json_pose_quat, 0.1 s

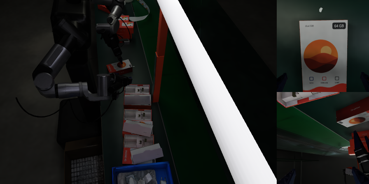R 234 -253 247, 40 68 -62, -87 50 -1, 79. L 229 41 126, 27 6 -96, 21 -98 0, 103. Camera 181 -1111 1177, 10 61 -78, 99 -16 0
{"right": {"position": [0.234, -0.253, 0.247], "rotation": [0.381, -0.450, 0.778, 0.217], "gripper": 0.079}, "left": {"position": [0.229, 0.041, 0.126], "rotation": [0.013, -0.985, -0.105, -0.138], "gripper": 0.103}}

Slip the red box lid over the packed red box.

{"done": true}
